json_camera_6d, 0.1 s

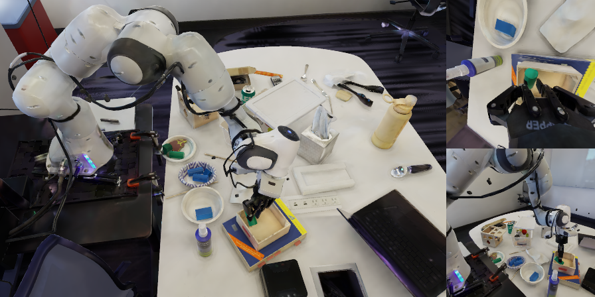R 101 226 1075, -25 78 58, 80 -17 57, 29. Camera 1087, 0 -63 -78
{"arm": {"position": [0.101, 0.226, 1.075], "rotation": [-0.546, -0.604, 0.580, 0.801, -0.173, 0.574], "gripper": 0.029}}

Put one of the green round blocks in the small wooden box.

{"arm": {"position": [0.101, 0.242, 1.092], "rotation": [-0.540, -0.593, 0.597, 0.810, -0.173, 0.561], "gripper": 0.000}}
